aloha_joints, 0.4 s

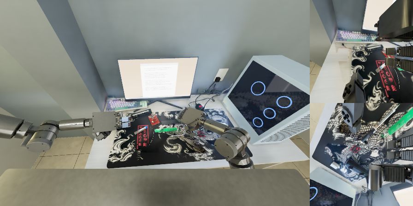R joints -102 106 -136 133 -19 -71 140, 406 -233 117, -2 -42 -91, -98 -19 11, 87, tips -59 -45 148, -85 -143 146, -62 -165 144, -5 -90 65. L joints -149 -36 -145 -108 -51 -34 45, 394 219 147, 36 17 -92, 58 -81 8, 80, tips -58 68 139, -75 157 130, -53 183 130, -11 105 32. Torso joints 37. Base. Camera 57 -1 696, 69 -1 -72, 0 -100 1
[-2.609, -0.625, -2.535, -1.877, -0.897, -0.590, 0.789, 0.62, -0.058, 0.068, 0.139, -0.075, 0.157, 0.130, -0.053, 0.183, 0.130, -0.011, 0.105, 0.032, -1.777, 1.843, -2.375, 2.320, -0.335, -1.247, 2.440, 0.70, -0.059, -0.045, 0.148, -0.085, -0.143, 0.146, -0.062, -0.165, 0.144, -0.005, -0.090, 0.065, 0.037, 0.000, 0.000, 0.000]

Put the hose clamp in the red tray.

[-2.609, -0.625, -2.535, -1.877, -0.897, -0.590, 0.789, 0.64, -0.058, 0.069, 0.138, -0.074, 0.156, 0.130, -0.053, 0.182, 0.130, -0.011, 0.105, 0.032, -1.765, 1.785, -2.342, 2.387, -0.279, -1.284, 2.439, 0.73, -0.059, -0.045, 0.148, -0.085, -0.143, 0.146, -0.062, -0.164, 0.144, -0.005, -0.090, 0.065, 0.037, 0.000, 0.000, -0.001]
